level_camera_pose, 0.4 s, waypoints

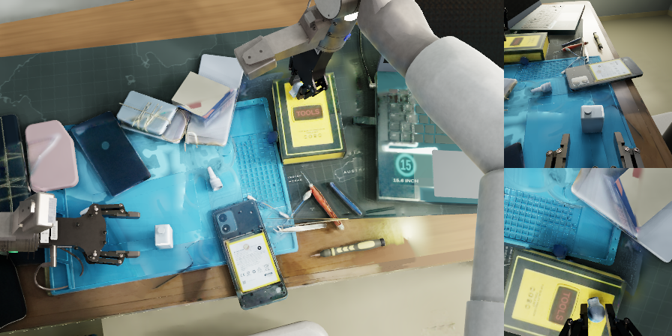R 80 910 456, -19 98 -9, -40 0 92, 21. L -191 922 203, 93 36 5, 6 0 -100, 55. Camera 969, 0 95 32, 100 0 0
R520727364481598491460500592021 L452730301593536505506500400055

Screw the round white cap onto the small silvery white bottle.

R521725359482598496484501599012 L452730301593536506506500400054
